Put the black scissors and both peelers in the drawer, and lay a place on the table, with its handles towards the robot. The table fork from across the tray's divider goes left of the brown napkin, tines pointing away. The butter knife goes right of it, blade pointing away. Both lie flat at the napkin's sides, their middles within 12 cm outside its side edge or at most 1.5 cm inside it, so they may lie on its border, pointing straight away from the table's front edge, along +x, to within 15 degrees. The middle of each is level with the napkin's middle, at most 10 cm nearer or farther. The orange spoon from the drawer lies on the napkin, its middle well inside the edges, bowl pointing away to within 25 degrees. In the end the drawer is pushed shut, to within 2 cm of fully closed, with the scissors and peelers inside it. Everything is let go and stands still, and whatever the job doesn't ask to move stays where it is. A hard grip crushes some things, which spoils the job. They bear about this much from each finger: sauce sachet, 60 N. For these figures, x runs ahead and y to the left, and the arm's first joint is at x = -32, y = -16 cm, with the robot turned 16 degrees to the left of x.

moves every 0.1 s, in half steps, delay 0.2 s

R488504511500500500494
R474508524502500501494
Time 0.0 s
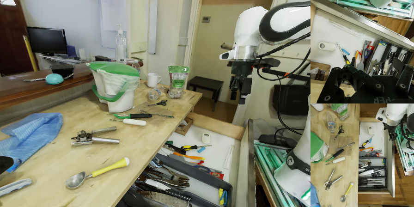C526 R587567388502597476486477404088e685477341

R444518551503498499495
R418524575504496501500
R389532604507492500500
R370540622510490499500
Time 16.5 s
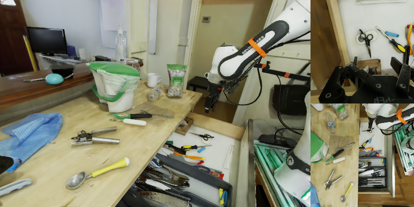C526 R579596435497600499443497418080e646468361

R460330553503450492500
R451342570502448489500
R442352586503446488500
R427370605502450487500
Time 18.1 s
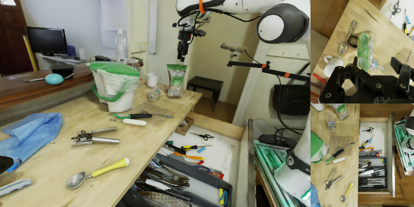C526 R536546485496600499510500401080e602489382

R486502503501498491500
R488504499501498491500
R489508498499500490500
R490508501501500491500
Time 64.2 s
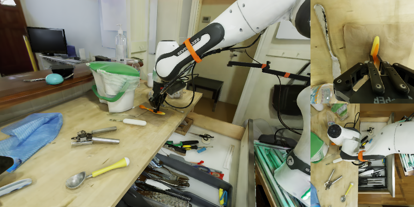C526 R504599421491599506441499419013e596483353

R493496496502500501515
R495496497502500501515
R497496498502502501507
R499496502
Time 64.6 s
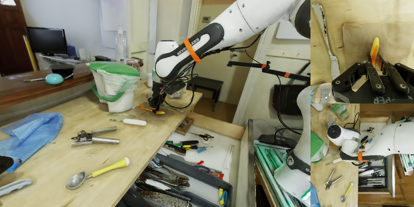C526 R503599420491599506442499419028e596483353

hold
hold
hold
hold
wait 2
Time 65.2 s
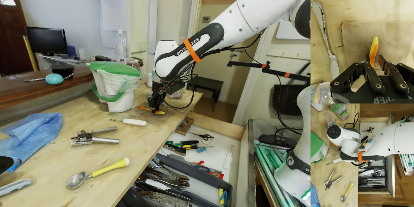C526 R503598421490599506441499419028e596483353

hold
hold
hold
R504500498
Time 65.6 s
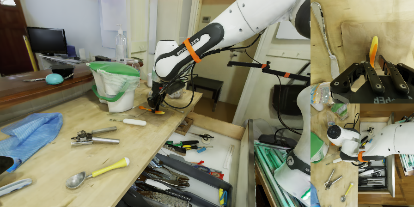C526 R503598421490599506441499419028e596483352

R504502498
R504502498
R506502499
R504502501
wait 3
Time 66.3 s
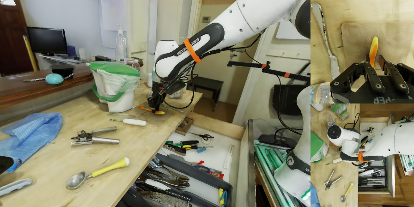C526 R503598420491599506441500420028e596483352

hold
R496480495
R494462491
R478436476498496499518
R462414460497492498518
R450426442497472491515
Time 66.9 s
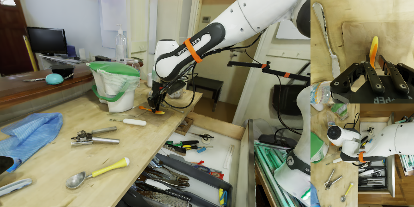C526 R502596420490599508441501419031e597482352

R441446434498454484506
R436474431500440478500
R432496433501430474500
R420516432501442477500
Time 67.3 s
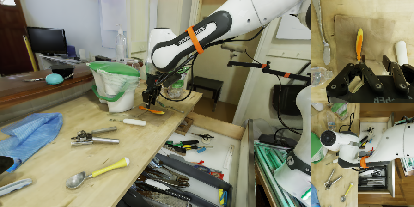C526 R494586410493600507456503410046e597482350

R410530430501456481500
R418536443502472487500
R429536455499482490500
R455526477498490492500
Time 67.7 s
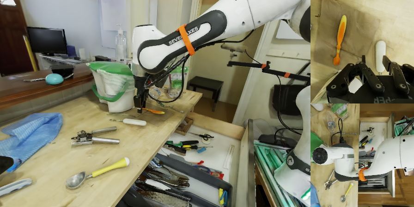C526 R484587398498600508478507403047e591487347

R474514492497494493500
R486504500494496494500
R491498499493496496500
R494498498493498496500
